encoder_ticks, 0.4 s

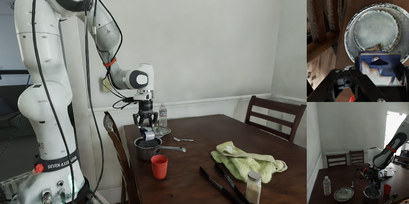R joints -29 -1 31 -149 -3 143 112, 416 3 158, -9 -5 -99, 95 -30 -7, 55. Camera -137 -623 498, 68 70 -22, 71 -71 -3
1715,2031,2401,356,2014,3674,3324,55

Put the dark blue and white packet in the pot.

1733,2084,2412,391,1906,3671,3434,16
